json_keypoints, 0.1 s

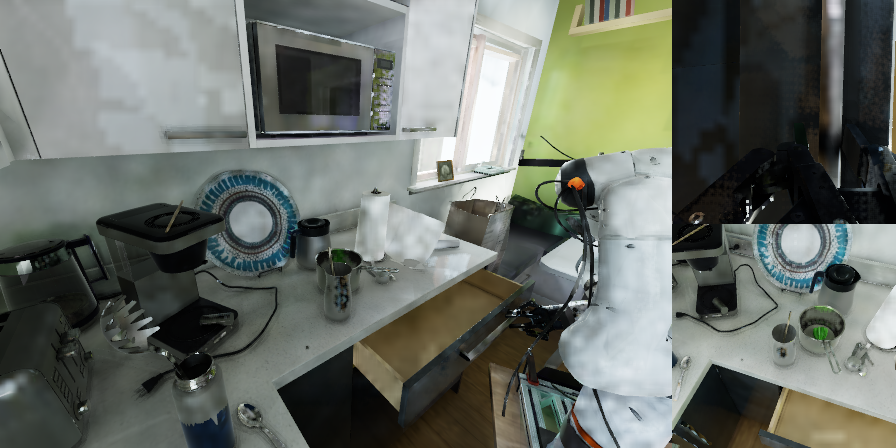R 98 -417 -79, 85 -11 -51, 48 -24 84, 32. Camera 321 528 565, 41 -84 -36, -90 -44 1
{"arm": {"points": [-4.3, -402.9, -17.0, 85.2, -410.3, -100.7, 110.2, -423.0, -56.5]}}

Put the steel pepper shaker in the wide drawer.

{"arm": {"points": [-3.4, -401.4, -14.5, 86.3, -408.5, -98.4, 111.8, -421.7, -52.7]}}
